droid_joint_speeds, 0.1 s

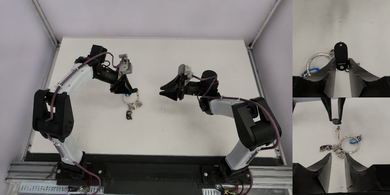R joints 19 97 41 53 -64 0, 317 -36 173, 13 99 -4, 99 -13 -4, 19. L joints -12 100 76 -44 59 58, 327 107 158, -4 -86 -50, -99 -2 11, 21. Camera -171 21 956, 50 1 -87, 2 -100 0

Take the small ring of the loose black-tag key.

[0.14, 0.12, 0.08, 0.02, 0.06, 0.00, 0.79, -0.09, 0.02, 0.06, -0.04, -0.04, 0.01, 0.82]
